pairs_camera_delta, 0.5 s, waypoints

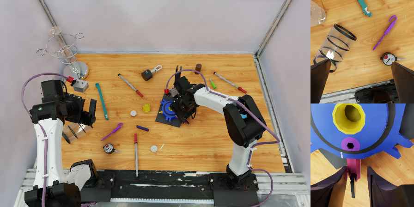R 139 73 1033, -21 37 90, 72 -57 40, 31. L -296 49 854, 18 -6 98, 96 23 -16, 93. Camera 962, -2 -50 -86

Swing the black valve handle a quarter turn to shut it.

R: position x=+4 y=+4 z=-6 rotation rx=-0.8 ry=-0.2 rz=-0.4 grip=+1 | L: position x=+0 y=+0 z=+0 rotation rx=-0.1 ry=-0.1 rz=-0.1
